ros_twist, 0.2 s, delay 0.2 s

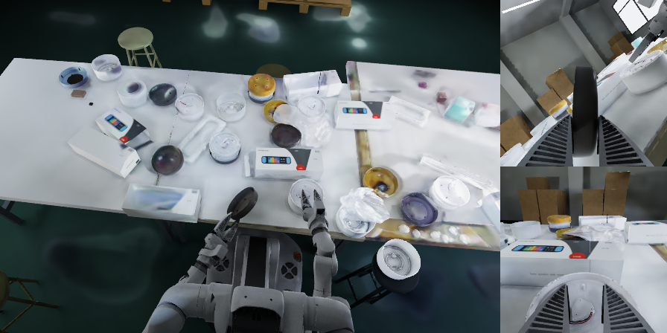R 573 -220 121, 93 12 -34, 13 -99 1, 49. L 404 122 126, 91 -42 1, -33 -72 -61, 36. Camera -112 25 1411, 53 3 -85, 10 -99 2

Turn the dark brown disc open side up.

right_twist: {linear: {x: -0.003, y: 0.001, z: -0.009}, angular: {x: 0.00, y: 0.01, z: 0.02}}
right_gripper: {position: 0.049}
left_twist: {linear: {x: -0.001, y: 0.005, z: 0.000}, angular: {x: 1.45, y: -0.63, z: 0.00}}
left_gripper: {position: 0.026}
